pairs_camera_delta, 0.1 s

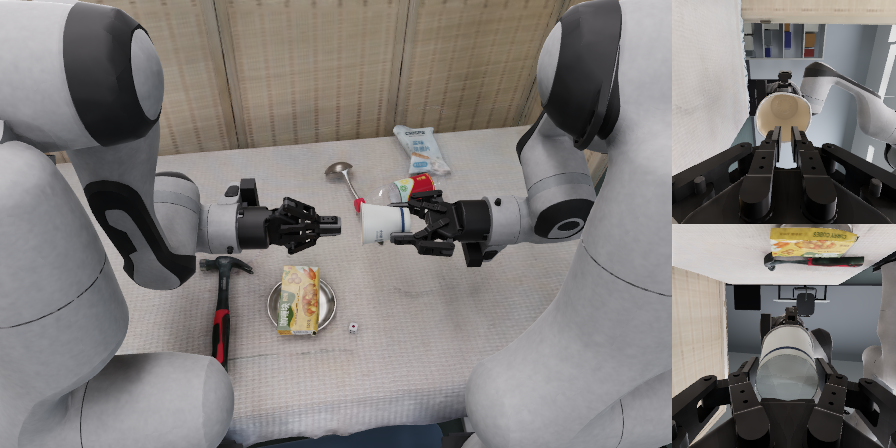R 107 -1 840, -100 3 0, 2 76 -65, 57. L -11 4 830, 100 -2 3, 0 -65 -76, 12. Camera 835, 1 -66 -75

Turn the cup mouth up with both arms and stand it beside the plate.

R: position x=-9 y=+2 z=-7 rotation rx=-0.8 ry=-1.4 rz=+0.6 grip=-1 | L: position x=+0 y=+0 z=+0 rotation rx=+0.0 ry=+0.0 rz=-0.1 grip=-1
